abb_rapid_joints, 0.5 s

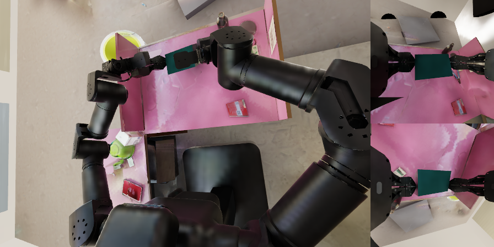R joints -99 -43 108 -97 -43 33 29, 602 -84 161, 40 38 -83, 90 -2 43, 0. L joints -65 34 -57 -89 -8 39 -68, 602 83 159, 34 -39 -85, -93 -1 -37, 0. Camera 273 -237 853, 5 34 -94, -11 -93 -35
T_ROB_R: MoveAbsJ [-99.4,-43.0,107.6,-97.3,-42.7,33.1,28.6], vmax, fine, tool0;
T_ROB_R: g_MoveTo 0.0;
T_ROB_L: MoveAbsJ [-64.6,34.4,-57.3,-89.4,-8.2,39.1,-67.6], vmax, fine, tool0;
T_ROB_L: g_MoveTo 0.0;

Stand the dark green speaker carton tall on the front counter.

T_ROB_R: MoveAbsJ [-96.9,-38.8,105.4,-88.8,-40.6,29.6,32.8], vmax, fine, tool0;
T_ROB_L: MoveAbsJ [-66.5,30.6,-57.6,-80.6,-8.0,32.6,-66.5], vmax, fine, tool0;
